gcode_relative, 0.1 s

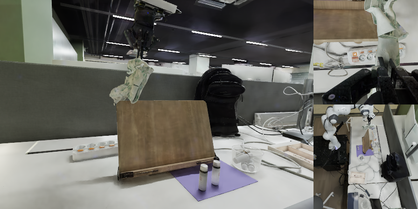R 611 134 415, 0 11 -99, 2 99 11, 9. Camera 40 293 311, 92 -38 -11, -38 -92 4

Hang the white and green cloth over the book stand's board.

G91 G1 X-0.3 Y-14.9 Z-8.0 A-0.2 B-0.1 C-0.1 S0.4
